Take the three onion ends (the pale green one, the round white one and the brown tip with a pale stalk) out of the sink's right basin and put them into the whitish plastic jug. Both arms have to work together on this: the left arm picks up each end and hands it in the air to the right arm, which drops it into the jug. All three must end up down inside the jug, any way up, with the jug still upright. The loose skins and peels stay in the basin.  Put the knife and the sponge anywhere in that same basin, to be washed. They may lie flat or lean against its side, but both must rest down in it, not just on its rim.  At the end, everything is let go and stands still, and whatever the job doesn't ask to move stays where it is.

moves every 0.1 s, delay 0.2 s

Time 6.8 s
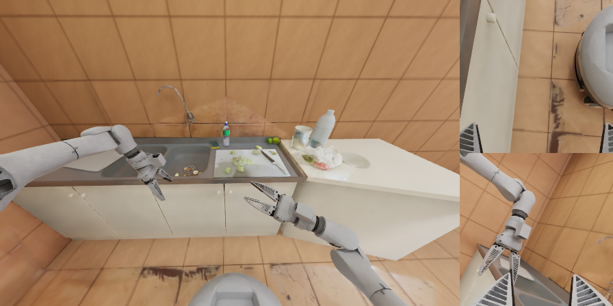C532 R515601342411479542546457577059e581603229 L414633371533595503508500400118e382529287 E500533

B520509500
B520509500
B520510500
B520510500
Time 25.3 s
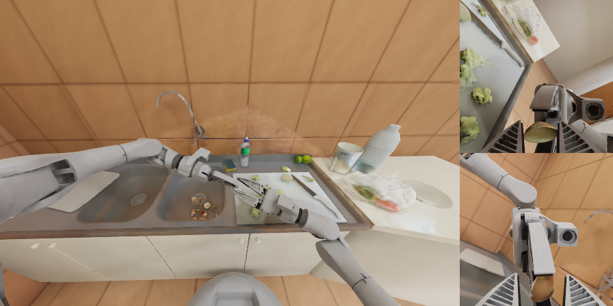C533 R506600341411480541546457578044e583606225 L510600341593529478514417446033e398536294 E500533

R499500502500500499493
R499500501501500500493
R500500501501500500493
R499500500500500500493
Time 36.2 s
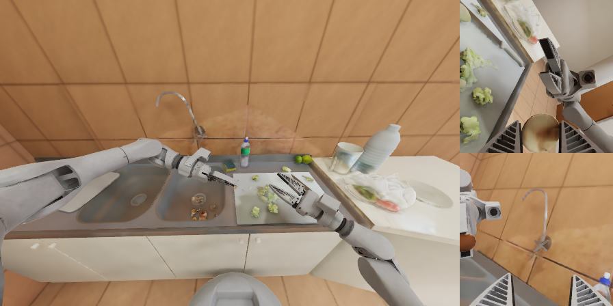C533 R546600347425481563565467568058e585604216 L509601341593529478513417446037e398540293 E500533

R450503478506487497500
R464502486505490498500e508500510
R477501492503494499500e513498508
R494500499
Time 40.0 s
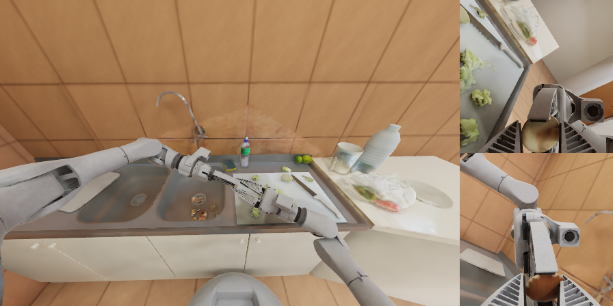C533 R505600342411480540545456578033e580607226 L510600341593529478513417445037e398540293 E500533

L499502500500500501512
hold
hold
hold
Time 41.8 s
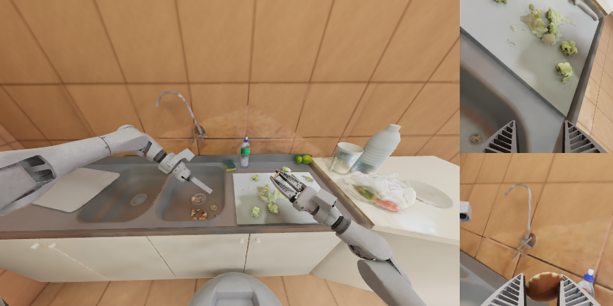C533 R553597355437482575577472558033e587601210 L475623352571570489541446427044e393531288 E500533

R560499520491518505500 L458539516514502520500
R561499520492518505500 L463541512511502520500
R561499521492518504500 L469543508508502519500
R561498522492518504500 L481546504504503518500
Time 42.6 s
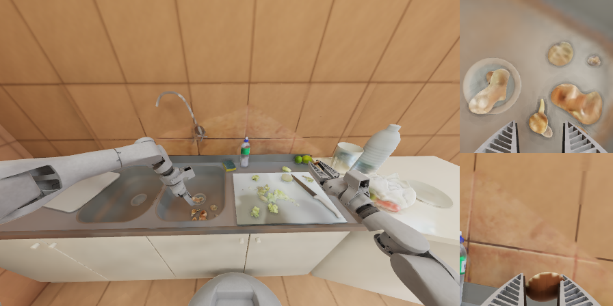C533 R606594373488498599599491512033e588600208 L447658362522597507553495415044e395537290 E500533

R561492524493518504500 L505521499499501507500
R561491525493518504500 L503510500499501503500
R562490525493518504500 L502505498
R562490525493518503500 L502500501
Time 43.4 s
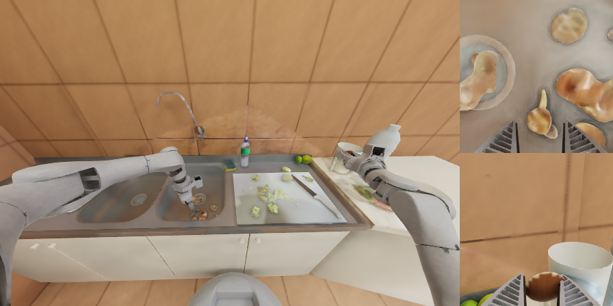C533 R659592391540522589591499459033e594602243 L447671360507600503551499414044e405543299 E500533

R528490513497508501500 Le501492503
R514494507499504500500 L501497504
R504497503
L500501498
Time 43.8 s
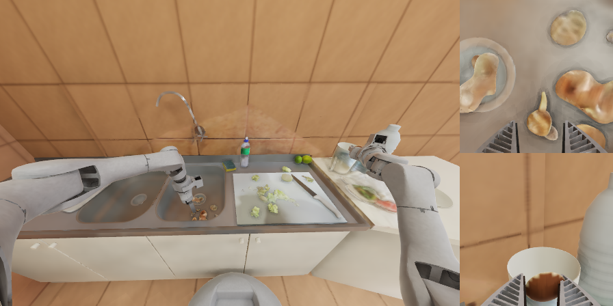C533 R675589398553528580584500445033e595597262 L447671361508600504551499414044e405542300 E500533

hold
hold
hold
hold
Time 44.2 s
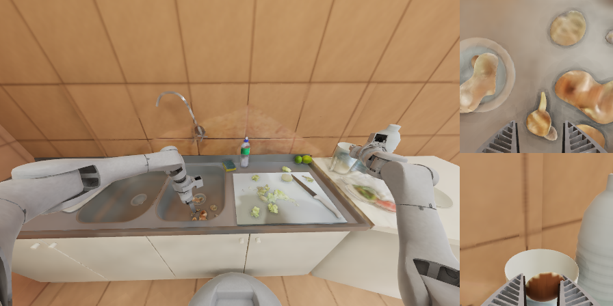C533 R675589398553528580583500445033e595597263 L447671360508600503551499414044e406541300 E500533

hold
R503501505 L500503500
R506502509 L500506500
R513502519 L501510499
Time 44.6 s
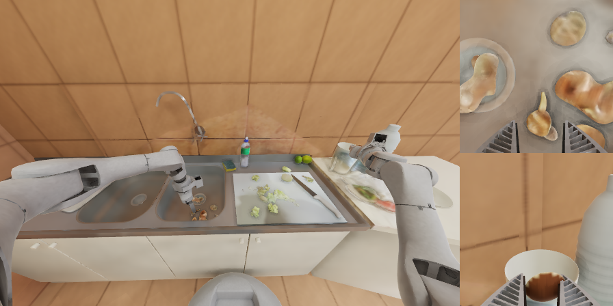C533 R675589398553528580583499445033e595597264 L447671361508600504551499414044e406541300 E500533

R518503527 L502514498
R521503531 L502514499
R523502533 L501512499
R523501532 L500509499
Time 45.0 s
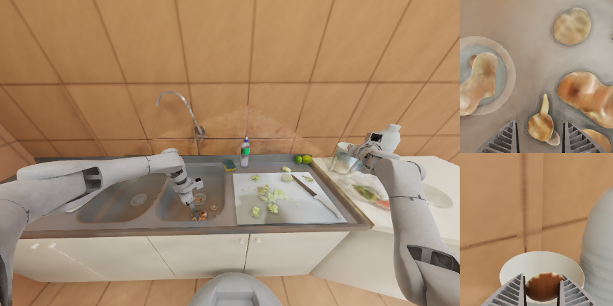C533 R680593406553528580583499445033e596593270 L447675361508600504551499414044e407543300 E500533

R522500530 L500508499
R516498521501500500522 L500507500
R511497514501500501522 L500506500
R506497508500500500514 L500503500501500501495
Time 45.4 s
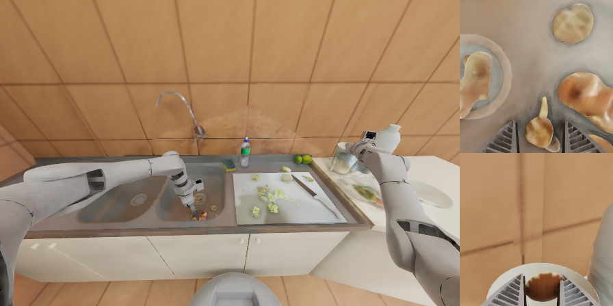C533 R688595418553528580583499445037e598586280 L448678361508600503551499414044e408545301 E500533

R502497503 L500502500501500501495e502495503
R500497501 L501501498500500500494e502494503
L500498501500500500494
L500499501500500500494
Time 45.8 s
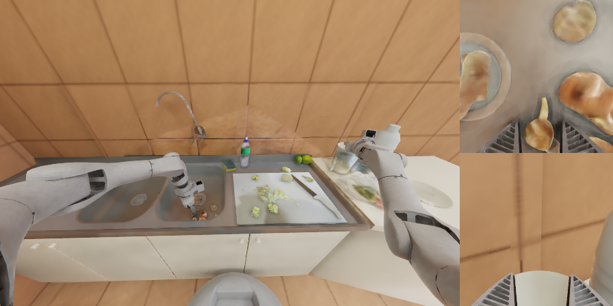C533 R691595421553528580583499444054e598583284 L448679361507600504551500414038e408545301 E500533

L499501500500500500494
L499501499500500500494
L500501499500500500494
L501500500500500500494
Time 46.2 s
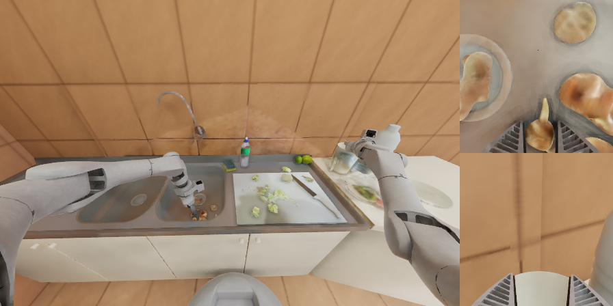C533 R691595421553528580583499444054e598583284 L448679361507600504551500414029e408544302 E500533

L501500500500500500494
L501500500500500500494
L501500500500500500495
L500500500500500500495
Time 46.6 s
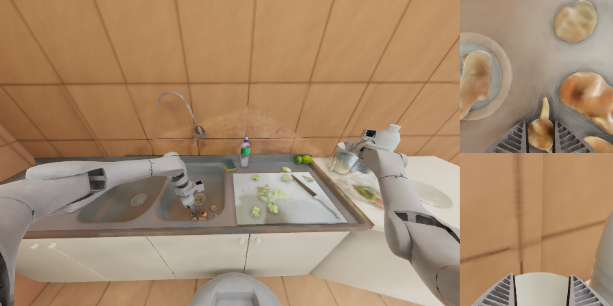C533 R691594421553528580583499445054e598583284 L447679361507600504551500414024e408544302 E500533

L500500500500500500507
hold
R494498493501498500500 L500495500
R489496487502495499500 L500490500
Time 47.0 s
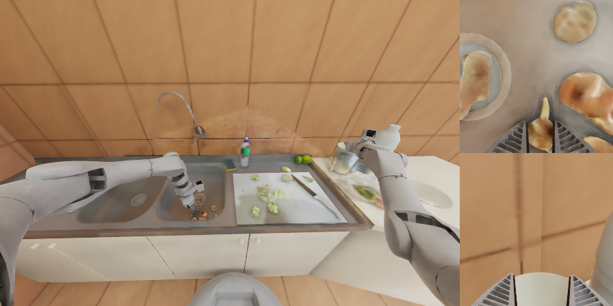C533 R691594421553528580583499445054e599583283 L448679361507600504551500414024e408544301 E500533

R479497474503492498500 L500474500500499496500
R471496465504489497500 L500460499501499492500
R461500461504486495500 L499445503503498486500
R455503461504485494500 L502437503503497482500
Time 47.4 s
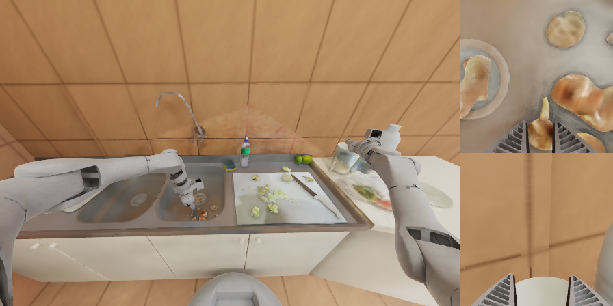C533 R684589415547522586588500452054e600589272 L449672360511599504551498414024e405540299 E500533

R448508464505485495514 L508437501501496480500
R443512467505485495514 L516442497498497480500
R441514469505484495508 L529450492494497480500
R441513470506484495500 L540455489490497479500
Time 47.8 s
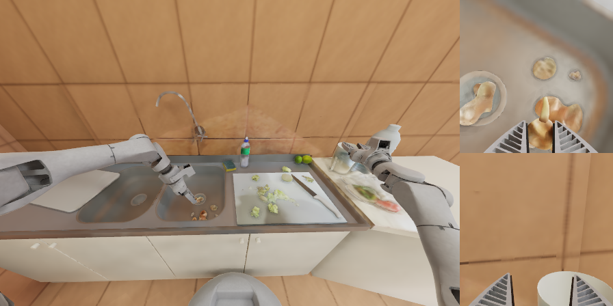C533 R665587401529511595596496472063e601598248 L453649359537593505552484416024e393531288 E500533

R442513470506485495500 L546460487488498480500
R443512470506485495500 L549461486488499480500
R442511471506485495500 L551461485488499480500e506512507
R441511471506485496500 L550463485488498480500e506515507
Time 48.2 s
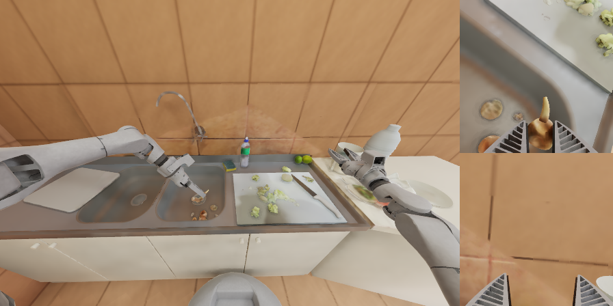C533 R640589390506500600599490494067e597601230 L471630353562578494546457422024e392529287 E500533

R442510471506484496500 L550469478485499480500
R443511472506484495500 L549467480486499480500
R443510472506485495500e486503488 L548465483487499481500
R443509472506485495500e486503491 L545469483487499482500
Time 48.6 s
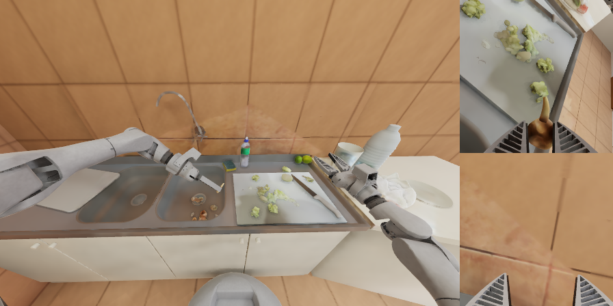C533 R615592380482491598597482516067e592602219 L492613347583554484531433433024e395534290 E500533

R443508472507485495500 L533477487491499487500
R444508473507485495500 L521487491494499492500
R444507473506485495500 L510494496497500496500
R443506473506485495500 L503499498
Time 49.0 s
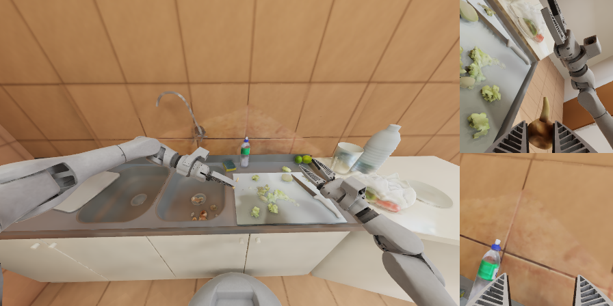C533 R590595369459485590589472535067e588603216 L508601342593531479515418444024e397539293 E500533

R443506473507485495500
R443506474507485495500
R444504475507485495500
R444504475508485495500
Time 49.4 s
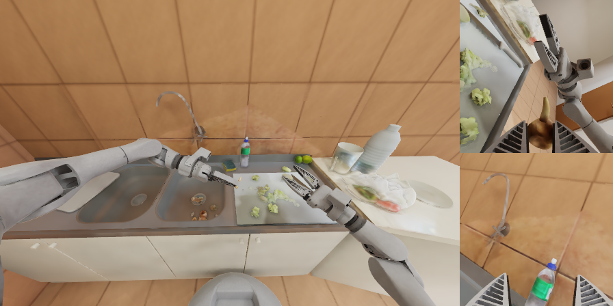C533 R565598357439481577577462552067e586603217 L510600341593529478513417446024e398540293 E500533

R444504475508485495500
R444503475507485495500
R447503477507485495500
R450503478507486495500
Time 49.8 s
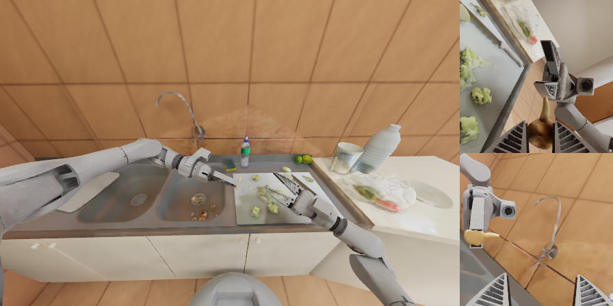C533 R541600346422479559560451563067e584605221 L510600341593529478513417446024e398540293 E500533

R465501485505490497500
R477500491504494498500
R490500496502498499500
R497499499e506498500
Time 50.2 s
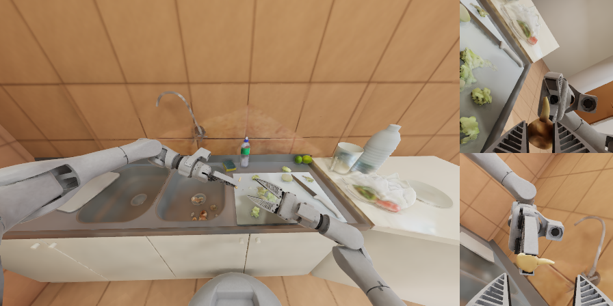C533 R523602338412481543545443568067e583606225 L510600341593529478513417446024e398540293 E500533

Re507498499
hold
hold
hold
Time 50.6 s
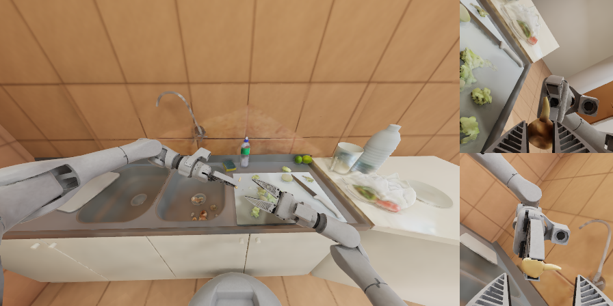C533 R521602338411481541544442568067e583606226 L510600341593529478513417446024e398540293 E500533

hold
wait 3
R496499502
R492498504
R483496508
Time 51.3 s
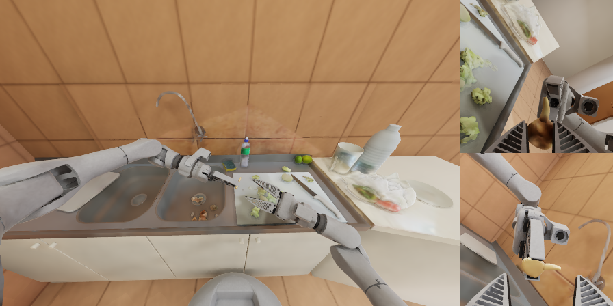C533 R521602338411480541544442568067e583606226 L510600341593529478513417446024e398540293 E500533

R477493512
R477492513
R478492513
R483493511
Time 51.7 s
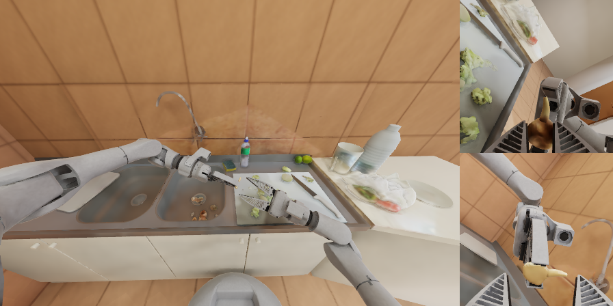C533 R514601340411481541544442568067e580607227 L510600341593529478513417446024e398540293 E500533

R487493509
R492496506500500501495
R496497504500500501495
R499499503500500500493
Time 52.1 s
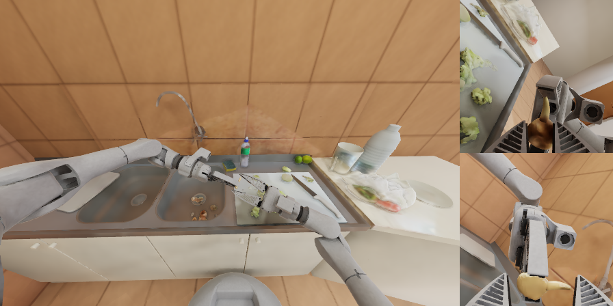C533 R507599343411480541544442568066e577608229 L510600341593529478513417446024e398540293 E500533

R499499502500500500493
R499499501500500500493
R499499501500500500493
R499500501500500500493
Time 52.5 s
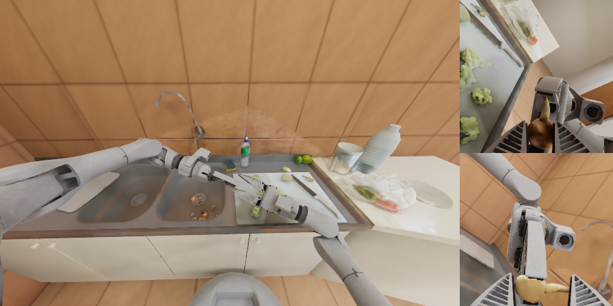C533 R507599344411480541545442568056e576608229 L510600341593529478513417446024e398540293 E500533

R500500501500500500493
R500500501500500500493
R500500500500500500495
R500500500500500500495
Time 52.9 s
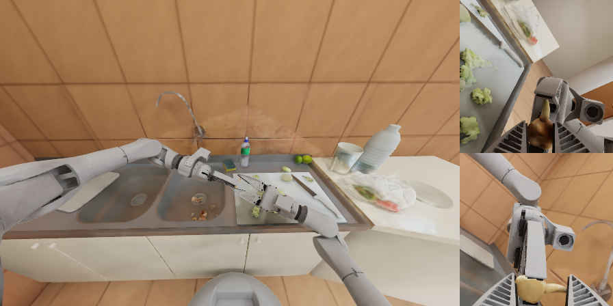C533 R507598344411480541545442568051e576608230 L509600341593529478513417446024e398540293 E500533

R500500500500500500507 L501500500500500500520
L501500500500500500520
L501500500500500500512
hold
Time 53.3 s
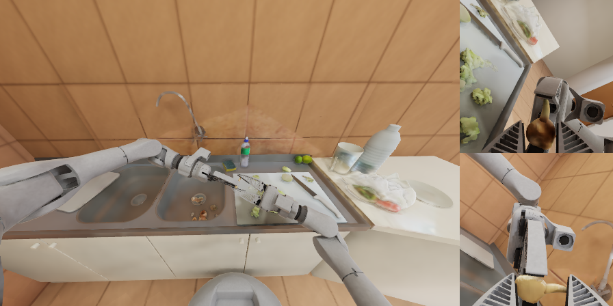C533 R507598344411480541545442568051e576608230 L509600341593529478513417446036e398540293 E500533

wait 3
R502500499 L498499500
R503501499 L497499500
R516502496499501500500 L489497504
R527503493499502501500 L481495507500499501500
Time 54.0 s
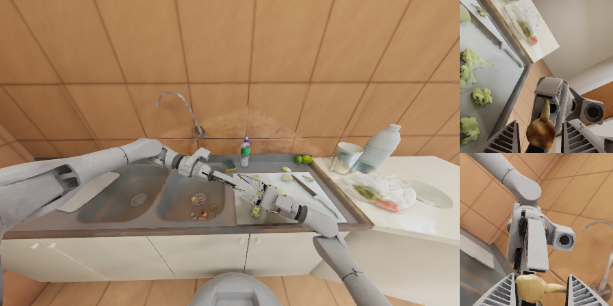C533 R507599344411480541545442568051e577608229 L510600341593529478513417446042e398539293 E500533

R542503498497507502500 L479500518502495505540
R554503505495511503500 L480504526503492507540
R560500514493515505500 L489506530504490508540
R562499519492518506500 L496510531504488509523
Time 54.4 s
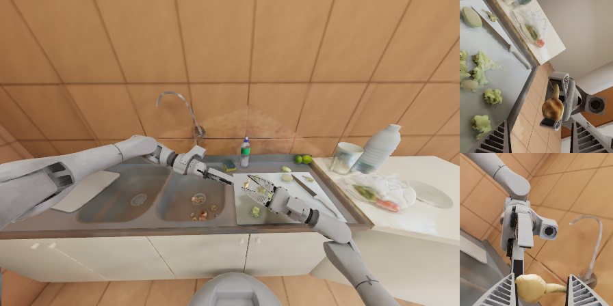C533 R520599344415479548551445566051e580607225 L503600346593533483519419445069e396537292 E500533

R564498521491519507500 L500512529503489509511
R564498520491518507500 L500514527503489509500
R564498520491518507500 L502512526504490509500
R563497521491519507500 L502512525504490509500
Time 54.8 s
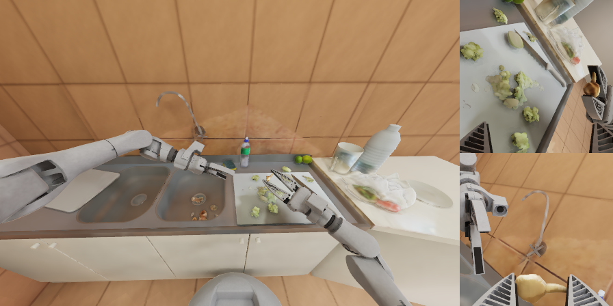C533 R546597353432479570570456556051e581605216 L502604360589545501538426445099e394536290 E500533

R564497521491519507500 L503511528504489508500
R564497521492519506500 L503512528504490508500e502509501
R564497521492519506500 L503512529504490509500e504510503
R564497521492518507500 L505515525503489509500
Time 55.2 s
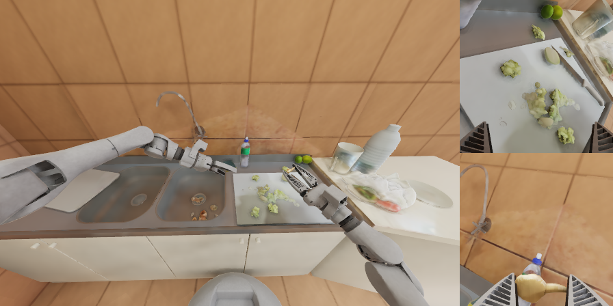C533 R572595363455483588587469539051e581603210 L502609372581556518556435448099e394536289 E500533

R564496521492518507500 L505514528504489509500
R564495522492519507500 L505512530505489509500
R564493522492519507500 L506512532505488509500
R563493522492518506500 L507514533504487509500
